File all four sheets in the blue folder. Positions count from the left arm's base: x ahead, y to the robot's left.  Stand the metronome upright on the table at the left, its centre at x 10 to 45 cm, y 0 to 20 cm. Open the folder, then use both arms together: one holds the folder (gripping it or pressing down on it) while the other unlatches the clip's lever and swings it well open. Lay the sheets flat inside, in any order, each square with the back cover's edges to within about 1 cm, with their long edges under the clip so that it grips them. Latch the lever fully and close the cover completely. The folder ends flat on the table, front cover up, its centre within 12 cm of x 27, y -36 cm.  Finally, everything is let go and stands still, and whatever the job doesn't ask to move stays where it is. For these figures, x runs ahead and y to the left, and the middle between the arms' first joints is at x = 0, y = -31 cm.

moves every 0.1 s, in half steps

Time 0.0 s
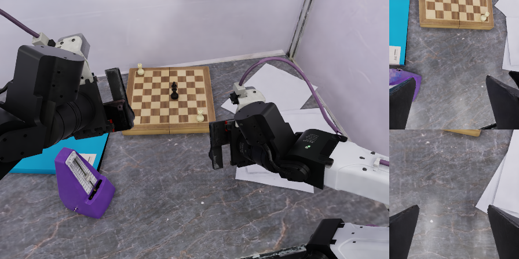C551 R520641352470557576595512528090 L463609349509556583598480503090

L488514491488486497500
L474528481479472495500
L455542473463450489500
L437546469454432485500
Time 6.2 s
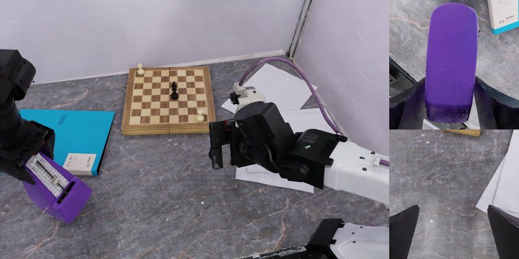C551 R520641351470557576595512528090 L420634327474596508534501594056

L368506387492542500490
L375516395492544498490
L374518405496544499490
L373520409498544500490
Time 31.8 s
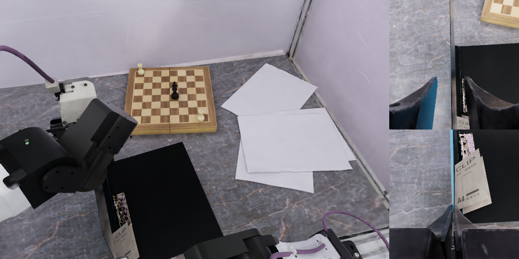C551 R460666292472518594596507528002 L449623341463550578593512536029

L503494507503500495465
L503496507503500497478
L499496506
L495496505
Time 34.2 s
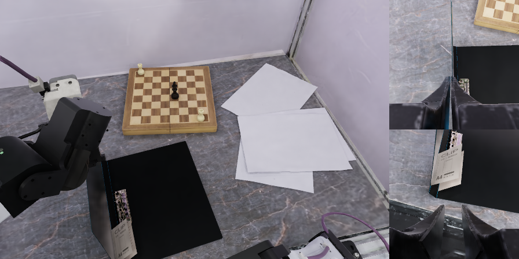C551 R470660284467518592591479537024 L445623343472551582595501531002

R456478557445500508500 L462494503512544456499
R428488580436500512500 L470498507513546454499
R424502589432498511500 L475502511513546454499
R423508585430496510500 L480506514513544452499
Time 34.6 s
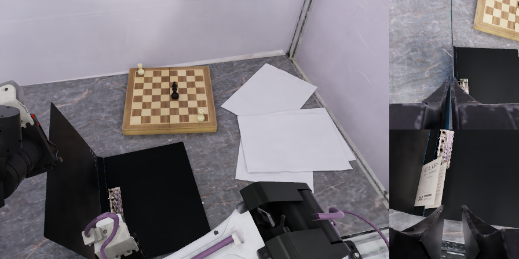C551 R465656302473540588594491533024 L430624342486550585594481527002

R427514575432492509500 L479508511515540452499
R429512574432492511500 L478508507519538453499
R428508571441496515500 L479510503521536454499
R418496569450498521500 L477512501521534456499
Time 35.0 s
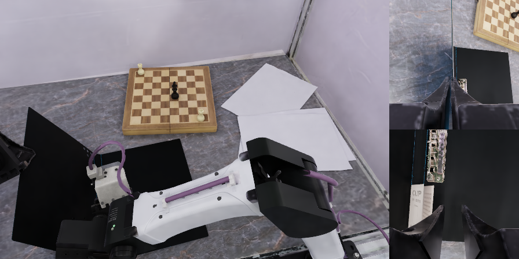C551 R459660320479562575596498528024 L417629342496547588589461525002

R416496544468498521500 L475518500520530457499
R427514522482496516500 L470524503520526457499
R451524497489494510500 L473532502515520462499
R467516484492492508500 L471540499507512469499
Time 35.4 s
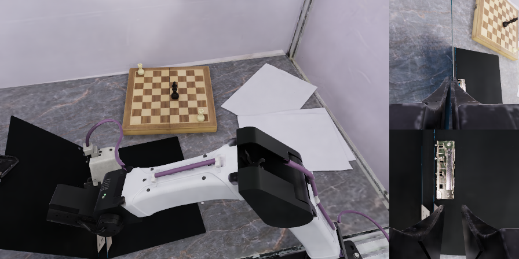C551 R453662327480567571597503525024 L407634342504542590580444523002

R471496485493492513500 L490526500505512481499
R468486486492494515500 L507520497501512486499
R468486486492494515500 L517512496502512490499
R470486487492494515500 L517512496500512492499
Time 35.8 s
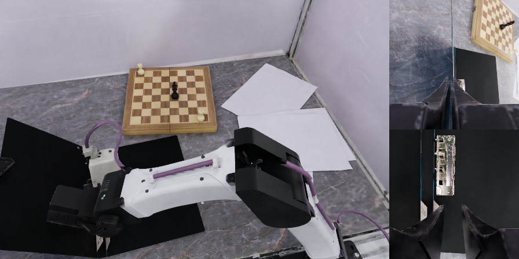C551 R452663326479568570596503526024 L404636342506541591577440522002

R474486488495494513500 L517512496500512492499
R479488491497496512500 L517512496499512494499
R487488495498498508500 L517510496499512494499
R495490497 L517510496499510494499
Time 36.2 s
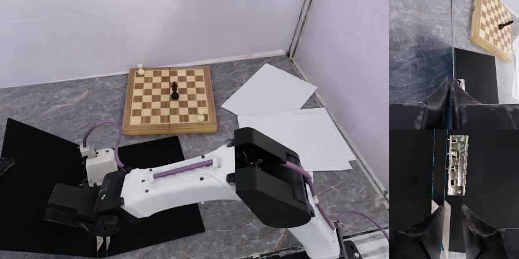C551 R449662325474568569596509528024 L405636342507541591577439521002

R500492498 L517508496499510496499
R502492499 L515506495499508496499
R502492499 L509504496
R502492499 L505502497
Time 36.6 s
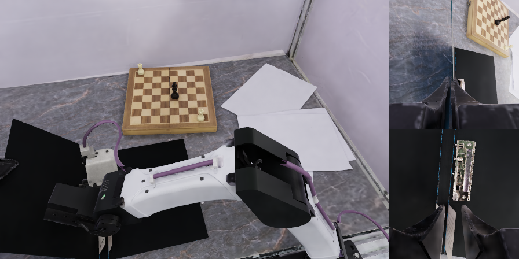C551 R449662325474568568596509528024 L406637342511540591576438518002

R502492499 L503502497
R502492499
R502494499
R504496501
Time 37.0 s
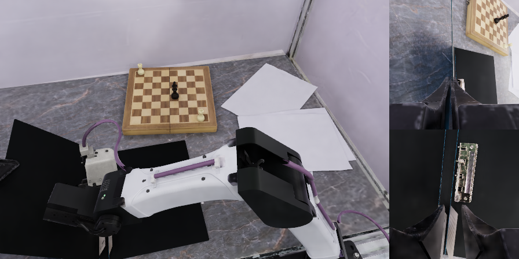C551 R449661325473568568595510528024 L407637342512540591576438517002

hold
R503502503
R503504503
R504504501
R504504501
R504504501
R503502503
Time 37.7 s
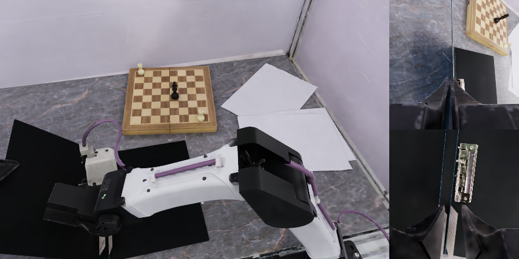C551 R449661325473568568595510528024 L407637342513540591576437517002

hold
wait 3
R490516506501498502500
R479530510501498506500
R478552515501498506500
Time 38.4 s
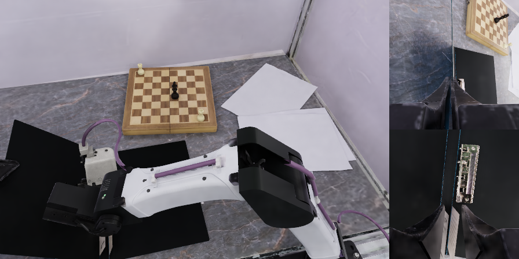C551 R448660325472567568595511528024 L407637342513540591576437517002

R483576519
R499592514501498496500
R509598512498498489500
R509580512498500489500
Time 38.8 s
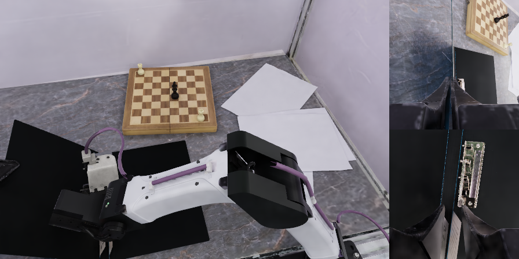C551 R447667325471567568595512529024 L407637342513540591576437517002

R506558512500500492500
R504544511
R504540511
R506540510
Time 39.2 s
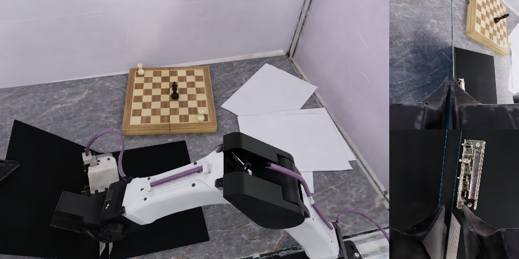C551 R447669325471567569595512529024 L407637342513540591576437517002

R506542510499500494500
R508540510499500494500
R506530508
R501512502
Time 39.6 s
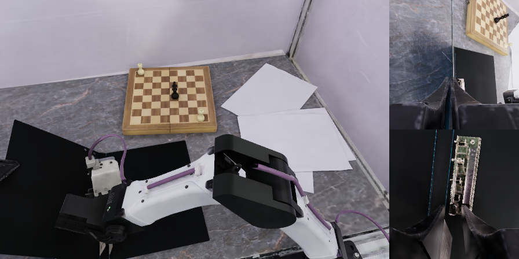C551 R448674326473567569595509529024 L407637342513540591576437517002

R496498499
R499498498
hold
hold
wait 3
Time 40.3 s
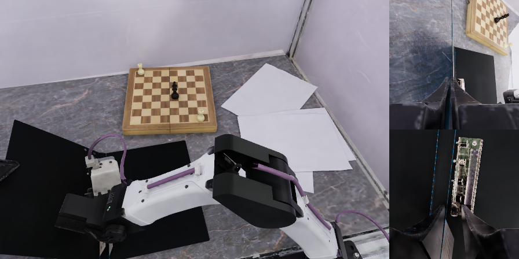C551 R448674326472567569595509529024 L407637341513541591576437518002

R500498498498500500495
R500498498498500500495
R500498498498500500494
R500498500500500500494
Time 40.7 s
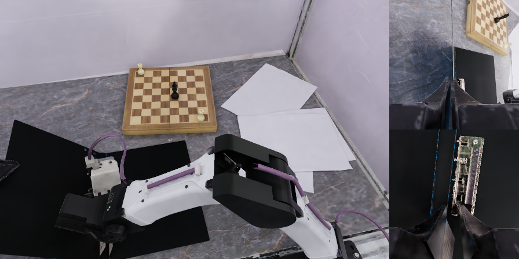C551 R448674326472568568595509530018 L407637341513541591576437518002

R502498500500500500495
R502498500500500500494
R500498500500500500495
R500498500500500500495
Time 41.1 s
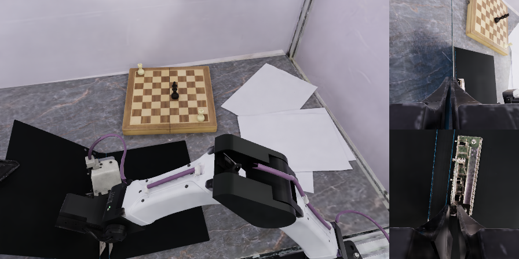C551 R448674326473568568595508530011 L407637341513541591576437518002

R498496500500500502495
R496496499500500502495
R496496499500500502495
R496496499500500502495
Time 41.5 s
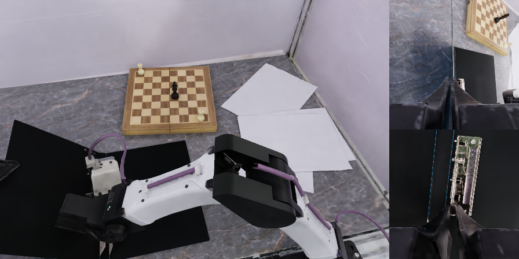C551 R449674326473568568595508530010 L407637341513541591576437518002

R496496499500500502507
R496496499
R496496499
R496496499
R496496499
R496496499
R496496499
R496498499
R496498499
R496496499
R498498500
R496498499
R498498500
R500492498496498499500
R503488497495498497500
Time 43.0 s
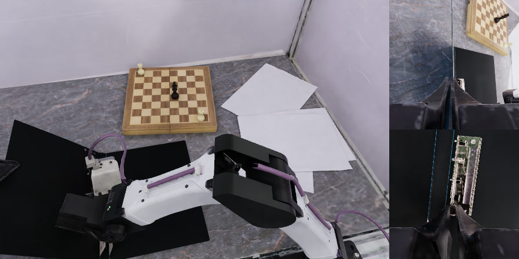C551 R449674326473568568595508530010 L407637341513541591576437518002

R502478499491496496500
R504470499489494495500
R503454507486494497500
R501440515486492499500
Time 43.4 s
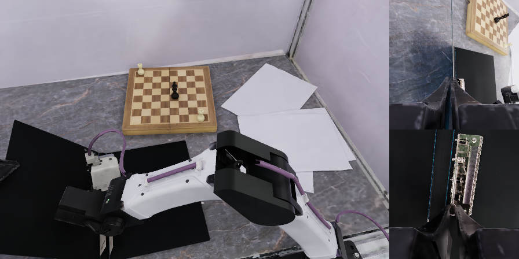C551 R449674326474573563595508530010 L407637341513541590576437518002

R496428528485492501500
R493418539487492503500
R488414553490494506500
R483414562492494506500
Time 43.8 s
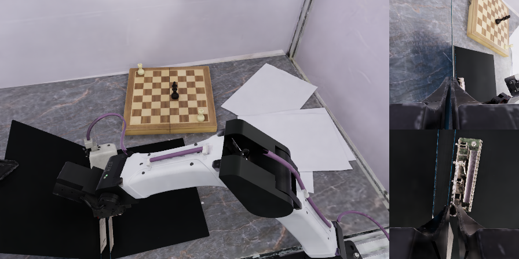C551 R448669330473580553594511532011 L406637342511541591576437519002

R482428570494494507500
R480444575494496509500 L504500501
R480468575494496509507 L506500501
R480492569493494504500 L506500501
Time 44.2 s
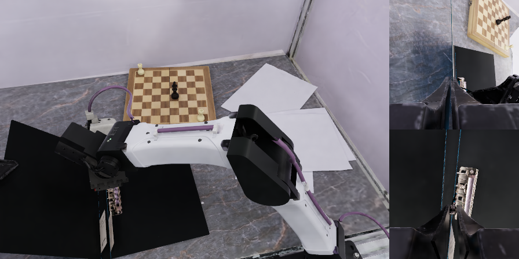C551 R445660340468582548594518530011 L406637342511541590576437519002

R480516561491494502500 L504500501
R480530557489494502500
R482546549489494502500
R484558543487494501500
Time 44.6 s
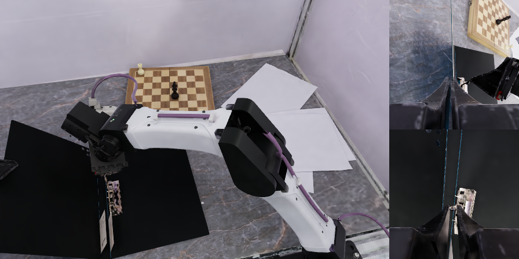C551 R443661350466583544593522530011 L406637342511541590576437519002

R487566536490496500500
R491570529490496498500
R496558516493496494500
R500546502496496493500
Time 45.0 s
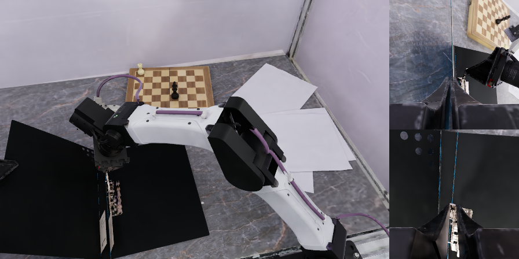C551 R442667355465584541593524529010 L406637342511541590576437519002

R501532496497496493500
R503524497497496495500
R503522497499496496525
R501522494499496496525
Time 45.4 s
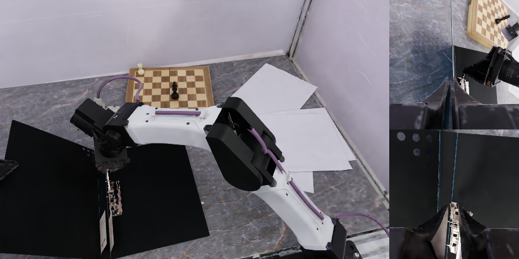C551 R442668355465585540593524529024 L406637342512541590576437519002

R501522494499498494519
R502518499
R502510500
hold
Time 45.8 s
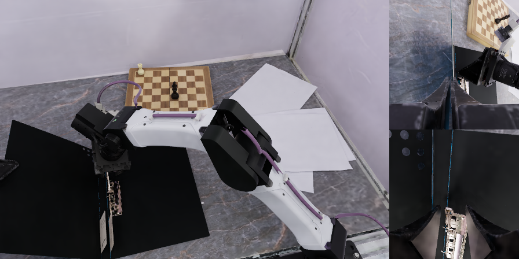C551 R442672355467586539593522529034 L406637342512541590576437519002

R500490500
R500490500
R502492500
R502492500
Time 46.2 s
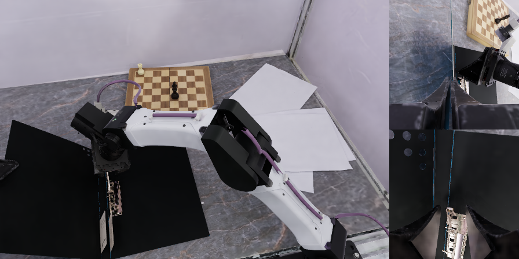C551 R442671355467586539593522529034 L407637342512541590576437519002

R502494500
R502494500
R500494500
R500496500
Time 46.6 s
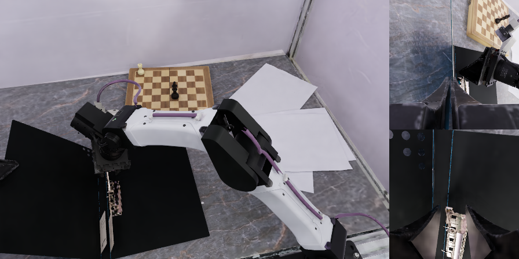C551 R442671355468586539593522529034 L407637342512541590576437519002

R500494500
R498494500
R498496500
R498494500
R498496500
R498496500
R498496500
R507482496499500498500
R516470493497500493500
